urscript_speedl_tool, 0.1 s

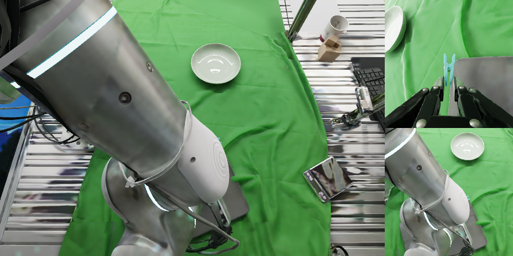R 43 657 193, 28 72 64, 41 51 -76, 12. Camera 726, -1 93 37, 100 1 0

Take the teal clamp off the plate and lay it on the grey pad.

speedl(in_tool([-0.082, 0.118, -0.121, -0.35, 0.14, -0.62]), a=5)
rq_move(255)
